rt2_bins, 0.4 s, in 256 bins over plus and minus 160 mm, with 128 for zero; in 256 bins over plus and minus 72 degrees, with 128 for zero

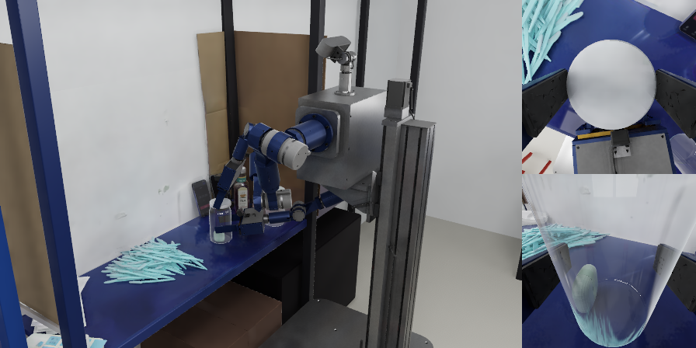R 433 127 64, 84 52 -17, 53 -85 0, 83. L 429 127 163, 33 15 -93, 40 -92 0, 80. Camera -718 1445 906, 55 -76 -34, -81 -59 0

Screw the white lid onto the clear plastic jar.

0 128 128 128 128 128 128 129 130 128 124 128 128 128 140
